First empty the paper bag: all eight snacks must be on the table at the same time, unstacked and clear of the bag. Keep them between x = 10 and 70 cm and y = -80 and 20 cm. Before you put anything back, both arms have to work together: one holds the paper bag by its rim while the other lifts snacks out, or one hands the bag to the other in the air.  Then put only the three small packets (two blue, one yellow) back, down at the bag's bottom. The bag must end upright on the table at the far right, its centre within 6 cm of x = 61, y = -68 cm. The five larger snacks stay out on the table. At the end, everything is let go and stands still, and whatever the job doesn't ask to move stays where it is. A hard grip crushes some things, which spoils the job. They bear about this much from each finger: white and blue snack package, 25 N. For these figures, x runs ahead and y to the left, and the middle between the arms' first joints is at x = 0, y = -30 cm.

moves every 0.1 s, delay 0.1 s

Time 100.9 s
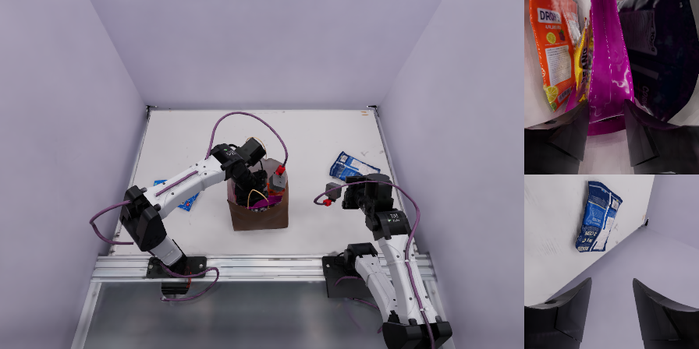C560 R584692353500565576499424565055 L492700341541591492502491400044

L490446503504504499490
L486446498502504500490
L483449494499503500490
L482453489496501496490
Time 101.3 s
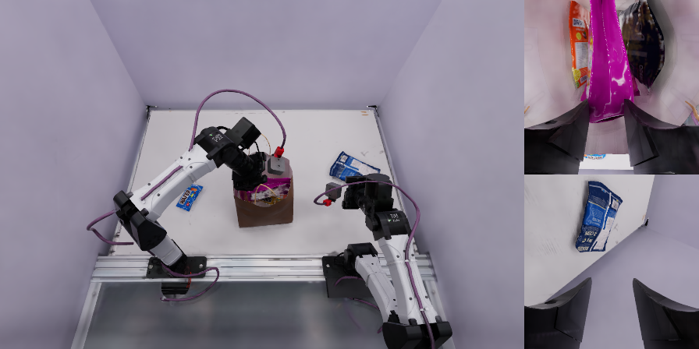C560 R584692353500565576499424565055 L493679347549587503501503400044

L482458487493499492490
L485466485490497488490
L488464483489497484490
L495456480490496480490
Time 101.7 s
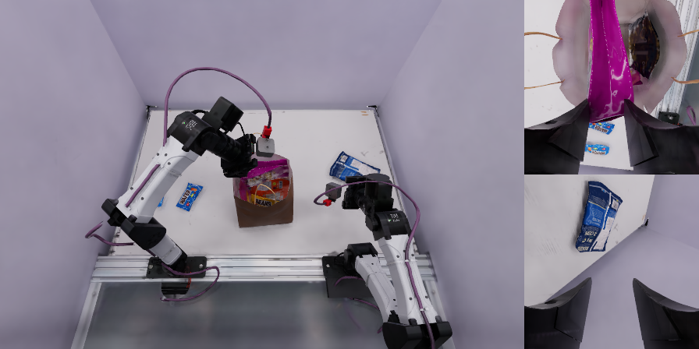C560 R584692353500565576499424565055 L488662350558581510507507400044

L500450477490495477490
L505447475490494476490
L507448474488493476490
L509447476488492476490
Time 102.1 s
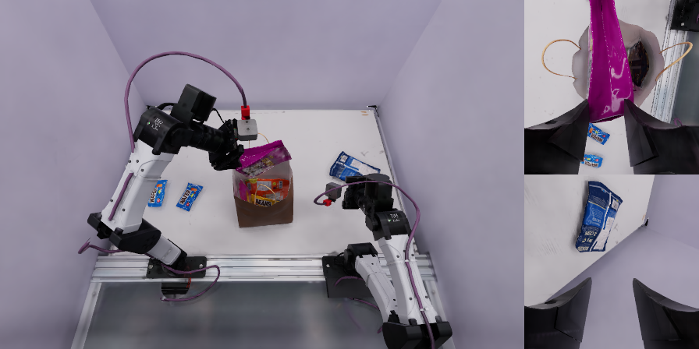C560 R584692353500565576499424565055 L486645348573566516516506402044

L510447479488491475490
L510465485489494482490
L510482491490498488490
L510496495491501494490
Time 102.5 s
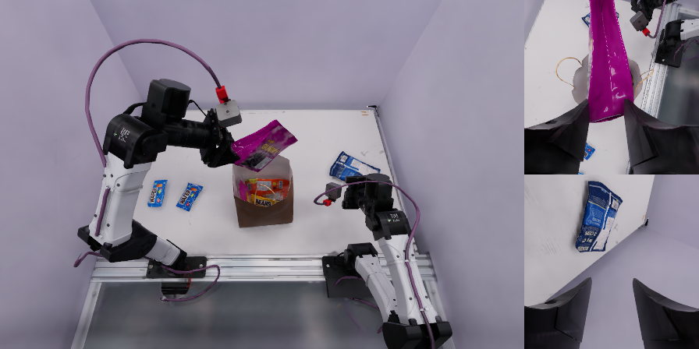C560 R584692353500565576499424565055 L485629343584550523527500404044

L511505500492502497490
L510506501493502498490
L510506501493503499490
L509507501494503499490
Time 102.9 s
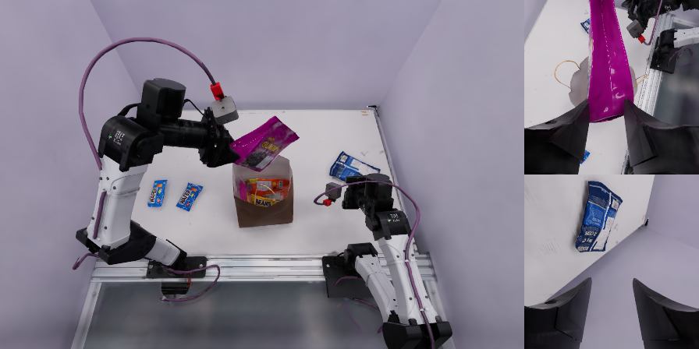C560 R584692353500565576499424565055 L486627342585547523528496404044

L508509502495502500490
L505507502497501501490
L502505501
hold
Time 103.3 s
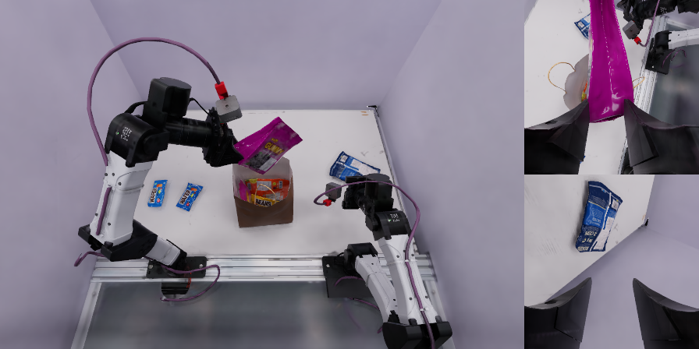C560 R584692353500565576499424565055 L488629342586547519526492404043

hold
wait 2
L485501503498496496490
L470501506496492491490
L464500506495490489490
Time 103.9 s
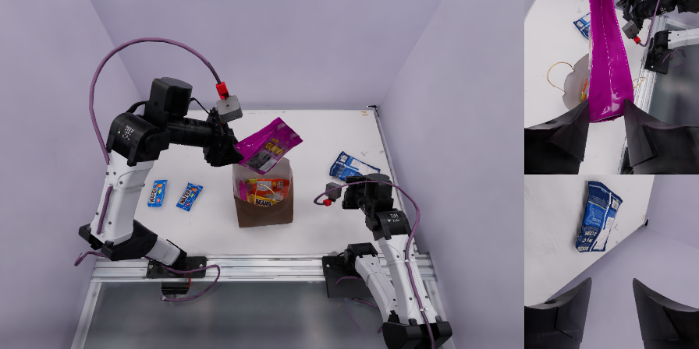C560 R584692353500565576499424565055 L487630343586547519527489404043

L458491502497489486490
L462485496499491483490
L468488495498494484490
L468493503496492484490
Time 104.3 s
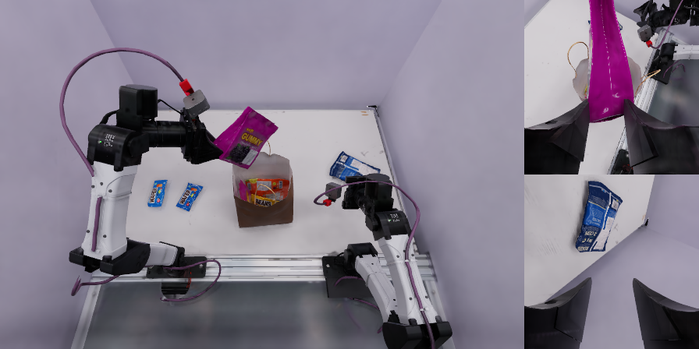C560 R584692353500565576499424565055 L472631348586539532541480411043

L470495508494492482490
L479497506494494485490
L482499514493492485490
L487497519493492484490
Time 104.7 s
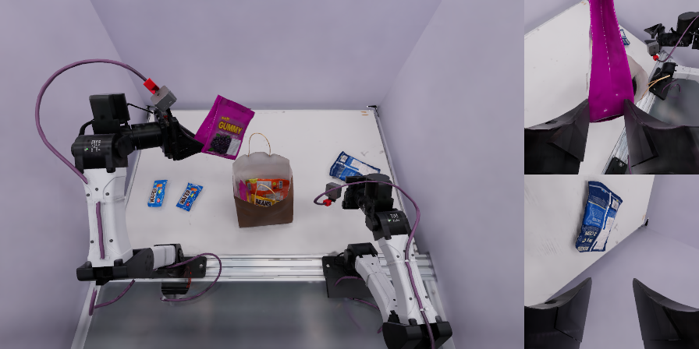C560 R584692353500565576499424565055 L461632353586529542550469419043

L492496514495494486490
L491497523494491486490
L496496529494490486490
L498496527494491487490
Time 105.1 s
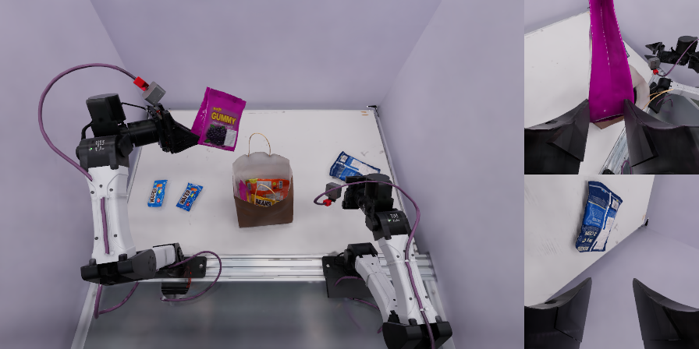C560 R584692353500565576499424565055 L457634360585522548552457426043

L498497534494489488490
L499497540494487488490
L499501546493486489490
L501506552491484489490
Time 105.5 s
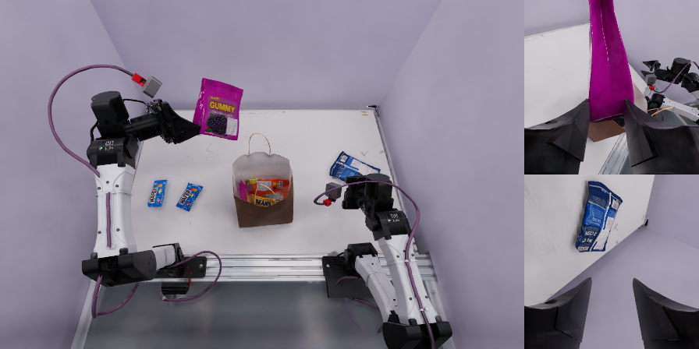C560 R584692353500565576499424565055 L457634369583515553552446433043

L503507554490484489490
L505508555490483489490
L502503541494486492490
L501506541494485491490
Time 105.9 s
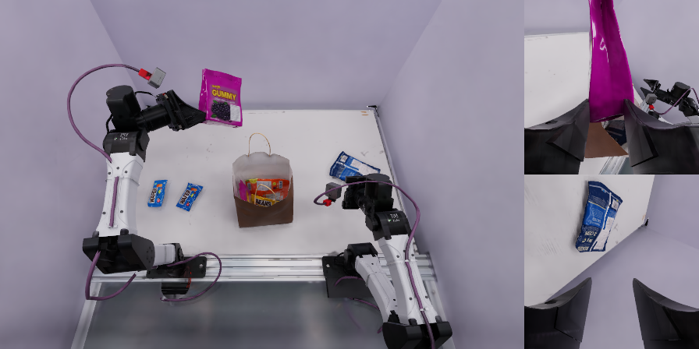C560 R584692353500565576499424565055 L459638382579513560552435445043

L501509541494484491490
L503512545493483490490
L503519548492482489490
L502523548491480488490
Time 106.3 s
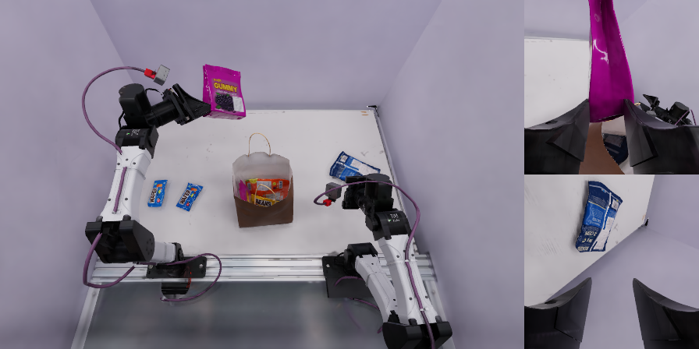C560 R584692353500565576499424565055 L460642393574512566551427456043

L500521544493481488490
L500521541494480488490
L499522539495480488490
L498521536496480488490
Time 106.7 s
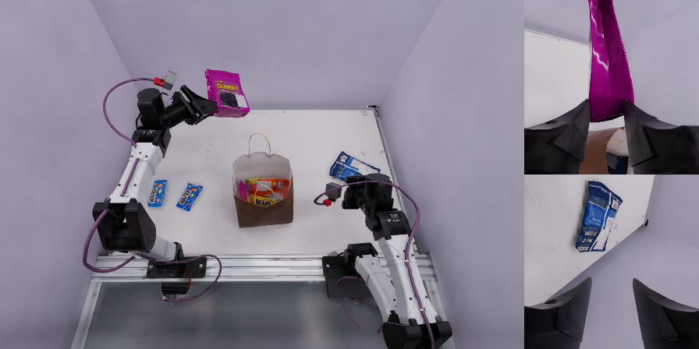C560 R584692353500565576499424565055 L462653403566513574548417472043

L498525533496481488490
L497527531496481488490
L497528529497480488490
L496529526497480488490
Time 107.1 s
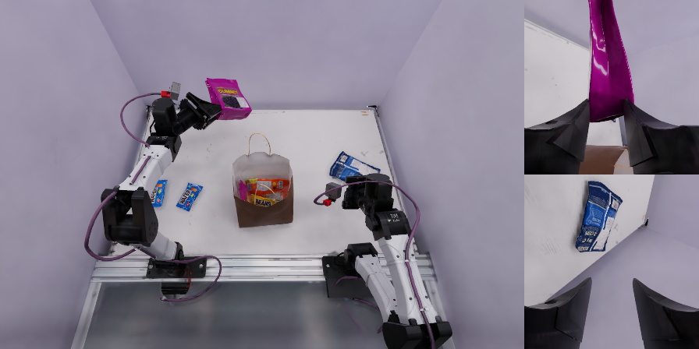C560 R584692353500565576499424565055 L463666411557515581543411487043

L496530524498481488490
L495529522499481488490
L494517518501484491490
L494516517502484491490
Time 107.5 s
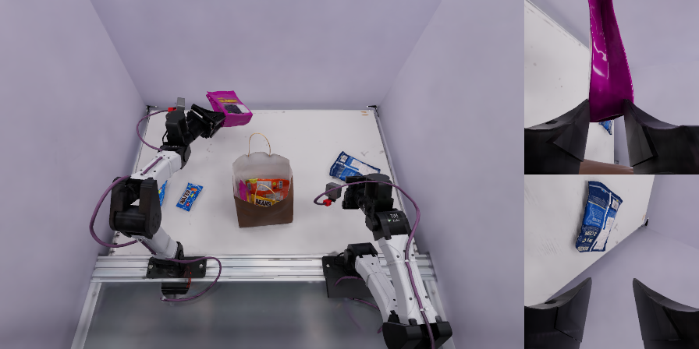C560 R584692353500565576499424565055 L463681415548519586535406501043

L495516517502483490490
L495522518502482489490
L496520515501485491490
L495522515500485491490
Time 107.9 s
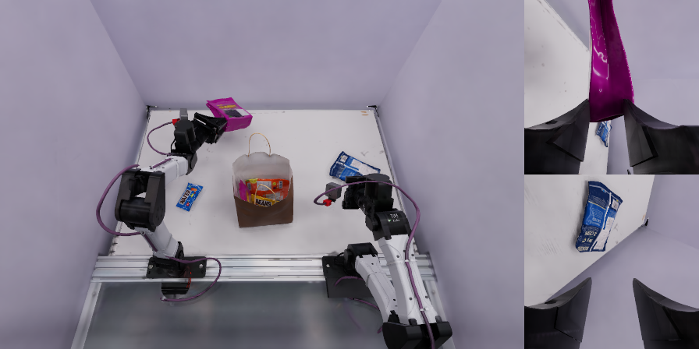C560 R584692353500565576499424565055 L463692417540520590528404509043

L493519516501484491490
L494521517502482490490
L495517514502485491490
L494521513501484491490
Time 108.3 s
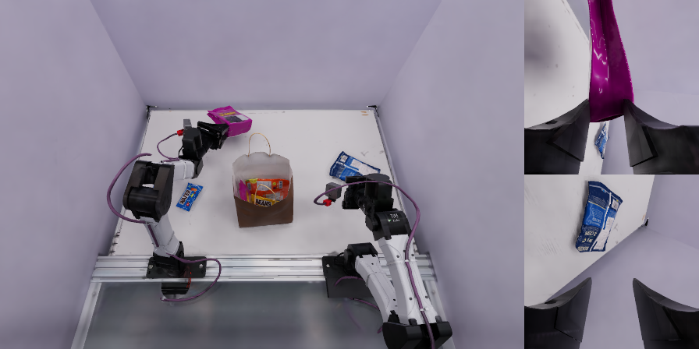C560 R584692353500565576499424565055 L464704420532523592520404517043

L494521514501484491490
L493520516502483490490
R490488502495498504500 L494525514502485491490
R481477503490496508500 L493525512502487493490
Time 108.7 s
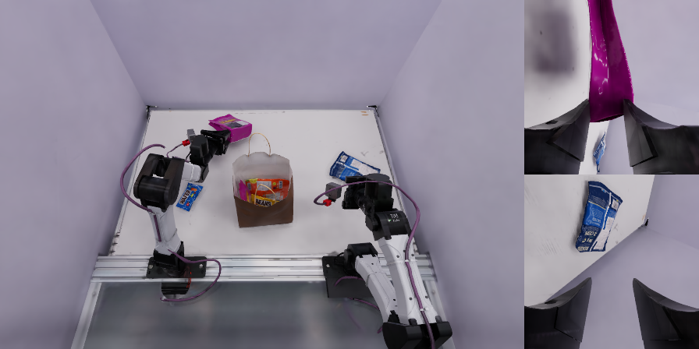C560 R584692353500565576499424565055 L464716422526527593511404524043

R477472504489495509500 L493515510504489495490
R472471503487495512500 L493512509506491496490
R469476498485494514500 L494518507505492498490
R471478495485495513500 L494522505504493499490
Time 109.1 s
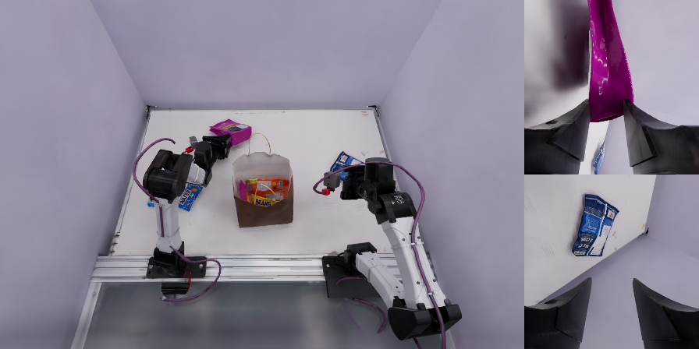C560 R578684357493571570501430572055 L464724424522524594505403524043

R468475495486494514500 L494519504501493500523
R466478494485494514500 L494516502498493501523
R464477493484493515500 L494514502496494502522
R461475495485493515500 L494510502497494502500
